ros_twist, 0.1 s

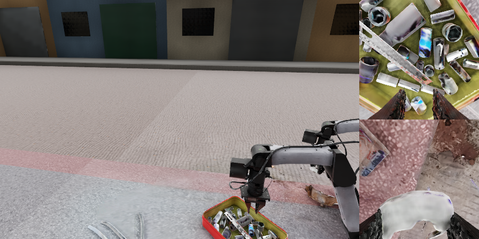R 314 -80 401, 1 1 -100, 89 -46 0, 55. L 271 496 436, -1 0 -100, -67 -75 1, 27. Camera -142 1089 1063, 80 -49 -35, -53 -85 0

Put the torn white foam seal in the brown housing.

right_twist: {linear: {x: -0.141, y: 0.194, z: -0.001}, angular: {x: 0.00, y: 0.00, z: 0.38}}
right_gripper: {position: 0.014}
left_twist: {linear: {x: 0.000, y: 0.000, z: 0.000}, angular: {x: 0.00, y: 0.00, z: 0.00}}
left_gripper: {position: 0.026}
